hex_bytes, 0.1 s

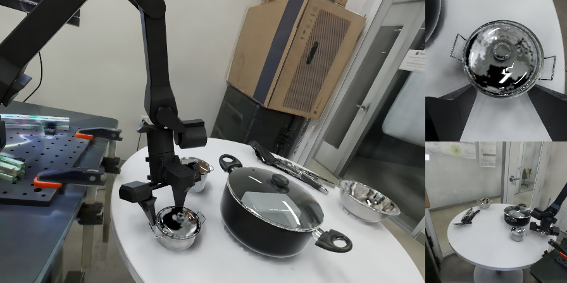R -7 365 421, 32 90 -29, -68 0 -74, 68. Camera 391, 10 36 93, 96 -27 0

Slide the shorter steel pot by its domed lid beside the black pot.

82880480A7FA80380F34F
